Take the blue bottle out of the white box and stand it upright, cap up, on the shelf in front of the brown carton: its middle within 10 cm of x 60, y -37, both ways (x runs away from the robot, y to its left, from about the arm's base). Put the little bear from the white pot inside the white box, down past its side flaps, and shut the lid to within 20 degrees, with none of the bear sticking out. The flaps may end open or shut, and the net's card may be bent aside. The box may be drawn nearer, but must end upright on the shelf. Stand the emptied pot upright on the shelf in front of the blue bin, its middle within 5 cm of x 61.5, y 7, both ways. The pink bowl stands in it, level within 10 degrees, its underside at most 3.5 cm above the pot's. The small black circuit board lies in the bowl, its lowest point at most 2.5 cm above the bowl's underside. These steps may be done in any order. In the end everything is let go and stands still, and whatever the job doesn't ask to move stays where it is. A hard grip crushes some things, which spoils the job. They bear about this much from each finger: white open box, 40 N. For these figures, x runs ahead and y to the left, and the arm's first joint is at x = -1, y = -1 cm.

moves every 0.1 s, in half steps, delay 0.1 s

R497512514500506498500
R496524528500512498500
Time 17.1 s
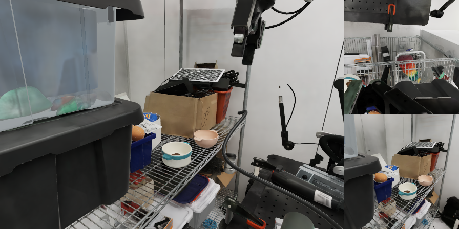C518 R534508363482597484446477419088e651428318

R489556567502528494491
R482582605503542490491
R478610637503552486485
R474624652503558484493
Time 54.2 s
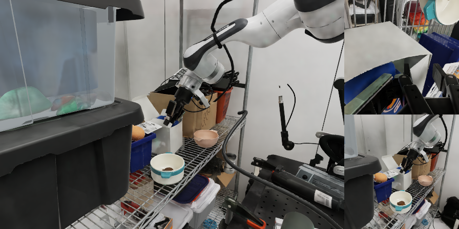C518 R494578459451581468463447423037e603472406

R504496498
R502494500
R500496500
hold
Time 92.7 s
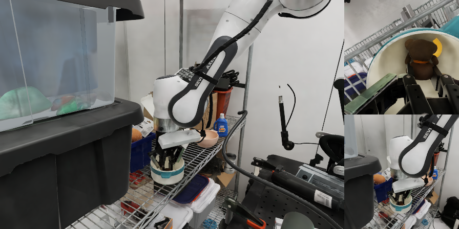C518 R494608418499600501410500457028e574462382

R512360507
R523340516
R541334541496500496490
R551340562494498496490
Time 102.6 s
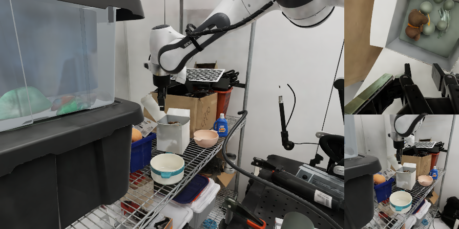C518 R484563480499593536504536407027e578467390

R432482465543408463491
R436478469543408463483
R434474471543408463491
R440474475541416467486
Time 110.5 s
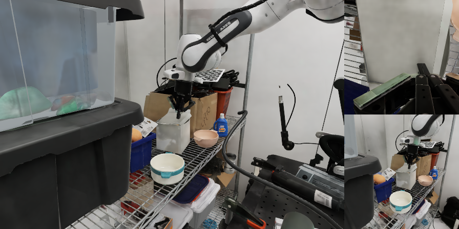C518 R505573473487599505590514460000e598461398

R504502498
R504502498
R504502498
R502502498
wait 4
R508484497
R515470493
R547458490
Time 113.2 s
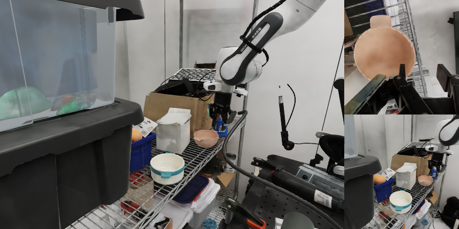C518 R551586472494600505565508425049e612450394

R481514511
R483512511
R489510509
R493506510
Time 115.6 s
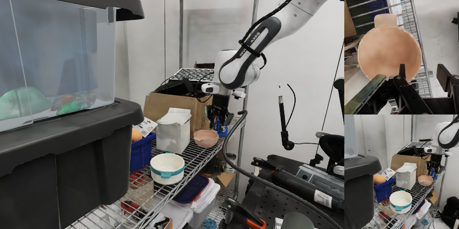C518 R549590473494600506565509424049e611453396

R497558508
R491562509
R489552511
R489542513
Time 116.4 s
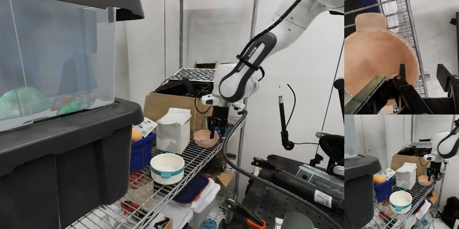C518 R550601472494600505566507425049e609459400

R493500510504502502460
R493502508504502502460
R495502508504502502460
R496502506504502502463
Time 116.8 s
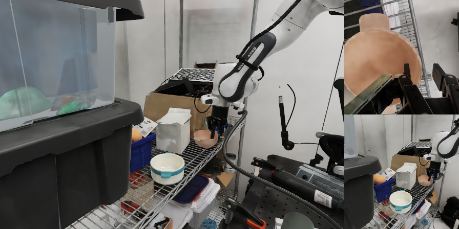C518 R549601473494600506565508425028e609460400

R498502504502502502472
R498500502500500502481
R500500500500500500490
R500500500500500500495
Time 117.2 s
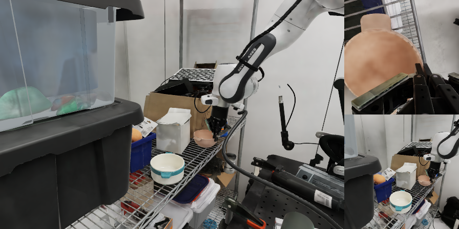C518 R549601474493600507565509424005e608460400

R500500500500500500495
R500500500500500500495
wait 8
R504482494
R511466489
R520430477
R531396464
R531382438
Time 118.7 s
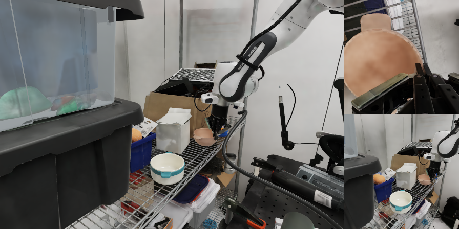C518 R549597475493599509565511425005e610456398

R529380414
R503410376494498498495
R479438348492498497495
R455464328492498495495
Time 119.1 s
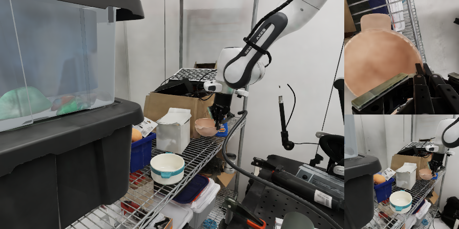C518 R548584465492599509565512425005e611446390

R439478325494498498495
R424482334496494498495
R418484343498492498495
R410484359500488498495
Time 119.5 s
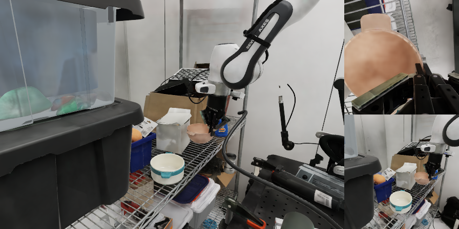C518 R534583441492600506567510427005e606441382

R404484370502484498495
R401484378502482498495
R399486384502480498495
R411488401502482498495
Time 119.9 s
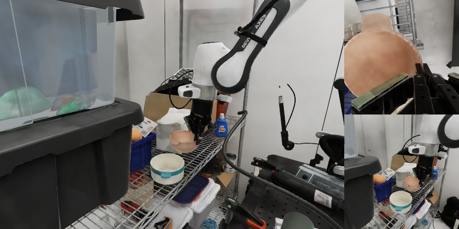C518 R517582422491599505574510433005e599440377

R420490416500484498495
R444492444500488498495
R465496463498492496495e479504490
R487500483498496494495e486502493
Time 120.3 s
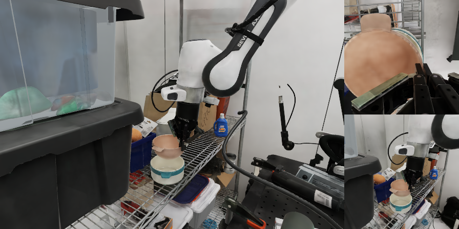C518 R505581410489599506578512439005e594440374

R500502494498498494495
R508502499498500494495
R510500501498500494495
R510500499498500494495
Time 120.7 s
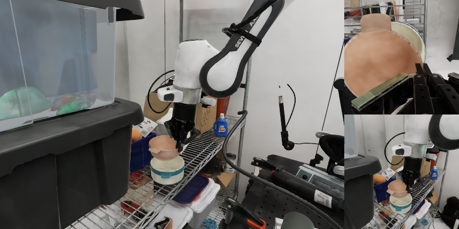C518 R504581410489599506579512440005e592440374

R508498499498500494495
R506498496
R504498496
R502498498
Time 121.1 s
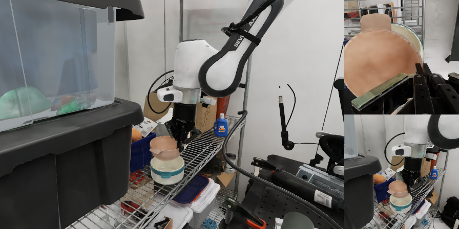C518 R504581410492599506579510440005e592440374

hold
hold
hold
hold
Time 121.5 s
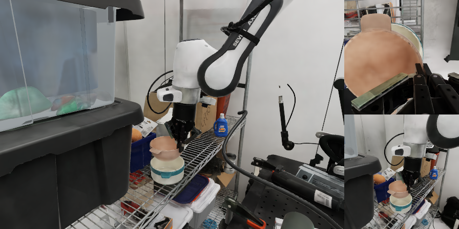C518 R504581409492600505579509439005e592440374

R498514502
R496530506
R494546506
R492558503
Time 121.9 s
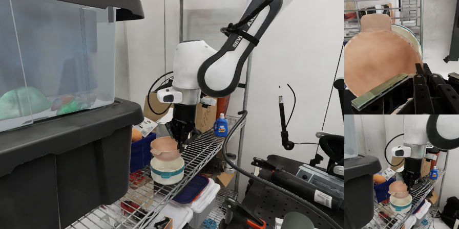C518 R505583410493600505579508439005e591441374

R490562503
R488560503
R486554503502500506495
R486546501502502506495
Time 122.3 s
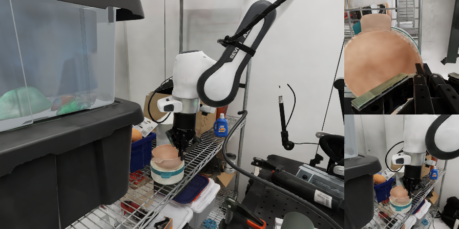C518 R506591410495600504580507441005e588445377

R486532501504504506495
R486520501504504506495
R486512501504502506495
R486508501504502506495
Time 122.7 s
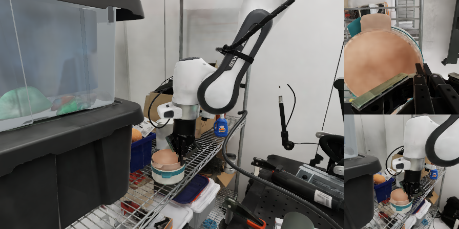C518 R506594410495600504580507440005e586447378

R488506503504502506517
R488508501502502506517
R492508499502502504517
R494506500500502504508
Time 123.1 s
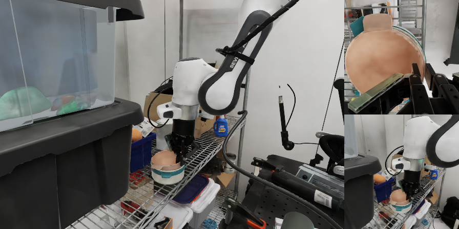C518 R504594410493600505580509440022e586447379

R498504500
hold
hold
hold
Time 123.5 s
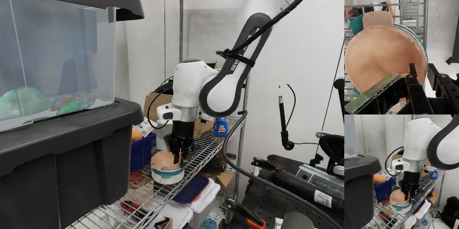C518 R504595410492600505579510440022e586448379

hold
hold
hold
hold
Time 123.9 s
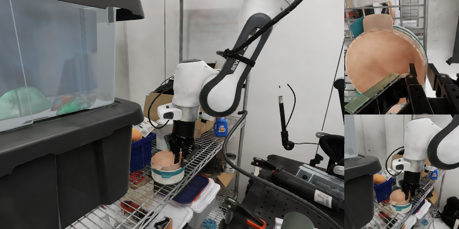C518 R504595410492600505579510440022e586448379

hold
hold
hold
hold
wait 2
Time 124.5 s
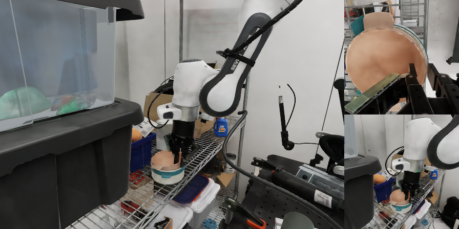C518 R504595410491599505579510440022e586448379

R504484496
R508468495
R511442489498506500500
R515420481496510500500
R508426469488532501507
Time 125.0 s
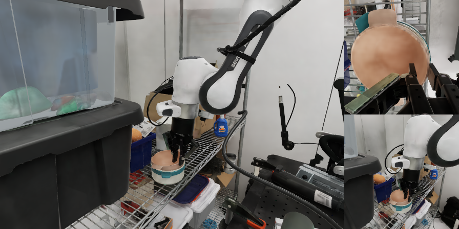C518 R502590409489599504577511438022e588446379

R499442456480548504507
R486464447471564508513
R478484440467574510507
R470492442465580511513
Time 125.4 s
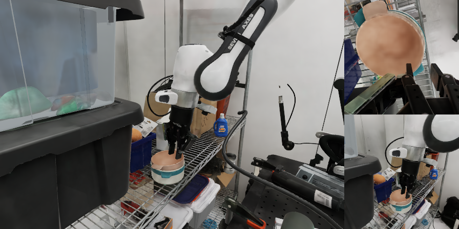C518 R498583404484599496557506418037e591443377

R464496443463582515507
R458500443463584517512
R456504445463584517506
R452506444463582517512
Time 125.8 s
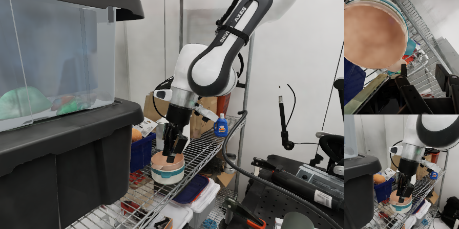C518 R492582396472595488519493402050e591444378

R450508442465582517507
R443512435467578518507
R437516429469574516500
R428522420473570516500
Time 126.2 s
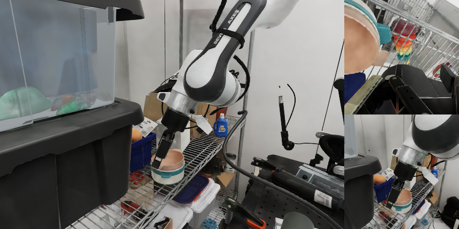C518 R483582388456589486482476405058e588447379

R420526414477566516500
R415530409479560514500
R413532409481556513500
R412534413485540509500
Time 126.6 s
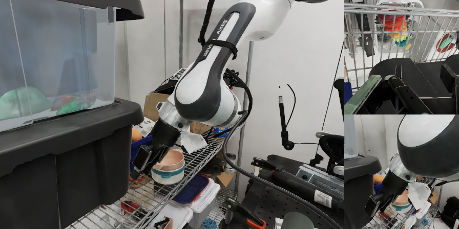C518 R471585374445583492457463418058e578453377

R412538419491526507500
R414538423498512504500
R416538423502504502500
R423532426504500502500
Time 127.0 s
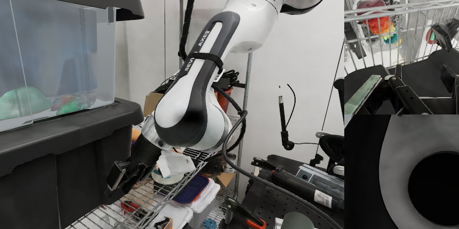C518 R459588359441580492453458422058e567459370

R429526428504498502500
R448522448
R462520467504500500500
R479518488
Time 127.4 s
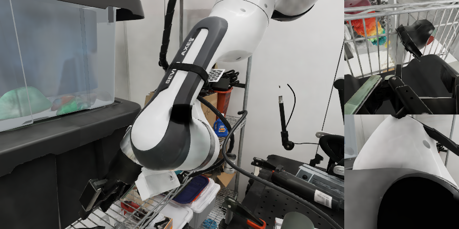C518 R450589347440579491456458421058e560463364

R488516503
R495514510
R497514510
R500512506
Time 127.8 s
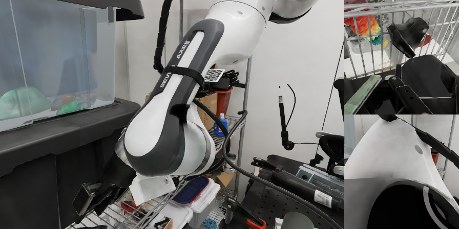C518 R448590347439579491457458421058e559465362

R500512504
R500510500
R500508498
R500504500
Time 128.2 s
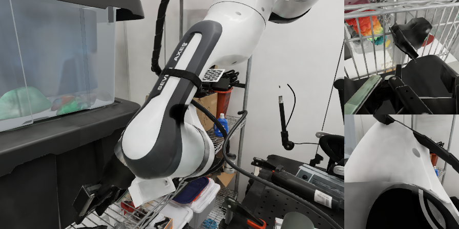C518 R449591347440580493455459421058e558465361

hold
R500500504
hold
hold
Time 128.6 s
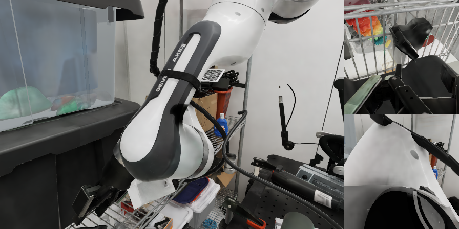C518 R448591348440580493455459421058e558465360

hold
hold
R502502498502488506500
R504504498505480510500
R504506500508460523494
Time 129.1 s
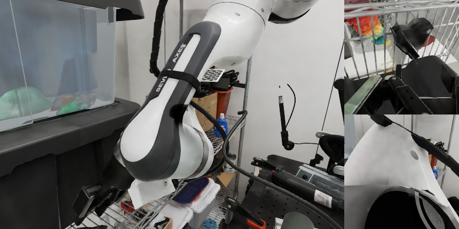C518 R448592347439579492458460418058e559467364

R510508501512446531494
R514510503511440537492
R512508501511438539500
R506510494507450535500
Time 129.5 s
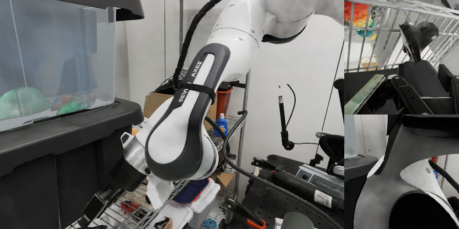C518 R449595349434572479490463408049e563477379

R499512486504462528500
R492518477501476518500
R482520475499486512500
R478518476497492508500
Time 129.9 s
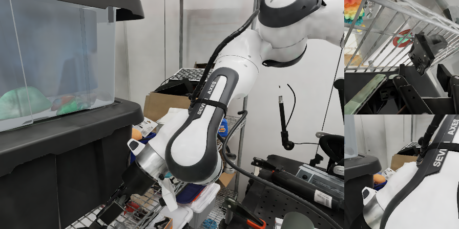C518 R451600350431566471506466406049e569488391

R478512478498494506500
R481502483498496506500
R485494487500496506500
R487488489500496506500
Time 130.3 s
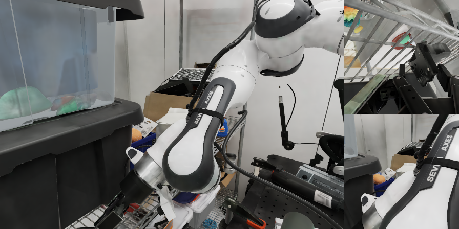C518 R450604348430565471507465406049e568493391

R489484489500496504500
R491482489500496504460
R491482487498496504460
R493484489498498504460
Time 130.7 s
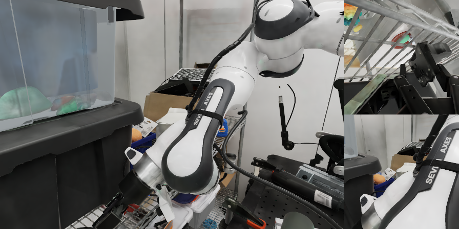C518 R449603348430565470509466406038e568494391

R496490494498498502462
R500494498496500500472
R502498500496502500481
R504500500496502498484
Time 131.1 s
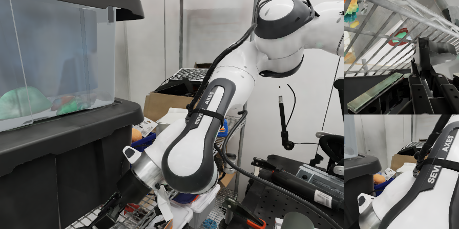C518 R448602347429564469510466406015e568494391

R502500500498500498485
R502500500498500500485
hold
hold
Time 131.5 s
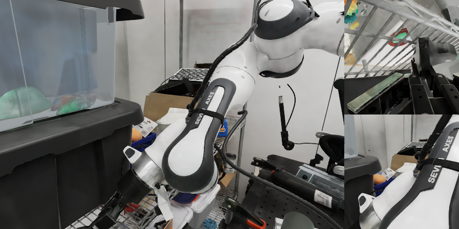C518 R448602347429564469509465407015e568494392

hold
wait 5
R508486507
R513472515
R533458541497514492490
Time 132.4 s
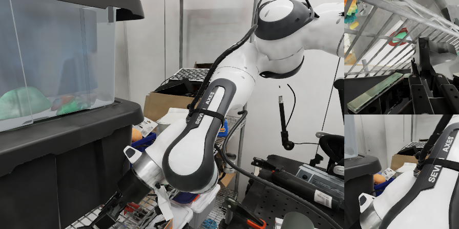C518 R448601348429563469509464407015e569493392

R553448564493528483490
R574446586492542473490
R587442595490552469490
R595434594494550469490
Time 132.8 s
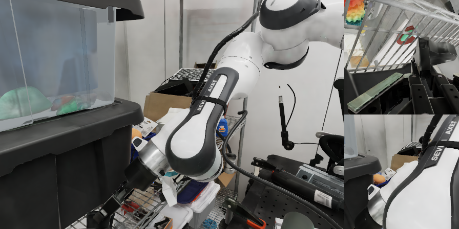C518 R454596357430567475491457410015e573484393

R601428592498546472490
R603426594504542472490
R605424598506540470490
R605424600511538467490
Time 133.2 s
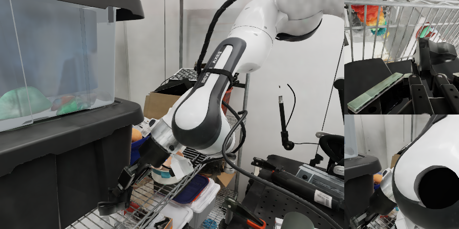C518 R464587370434574487468457416015e578466388

R603422600513536467490
R598426612520522473490
R591432619523508482490
R590450635529492492490
